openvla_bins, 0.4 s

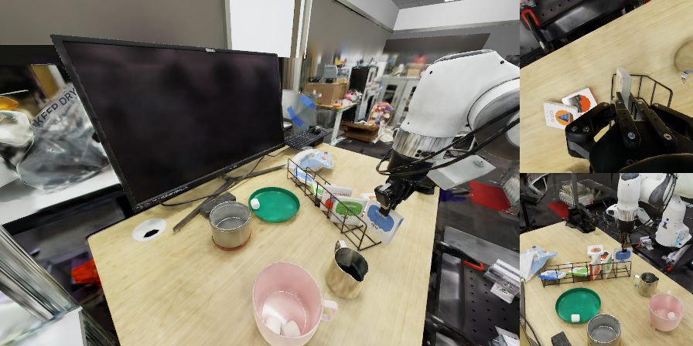R 338 98 480, 0 86 52, -93 19 -31, 14. Camera 444, 1 -86 -51

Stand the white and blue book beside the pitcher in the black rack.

127 133 135 128 128 128 1
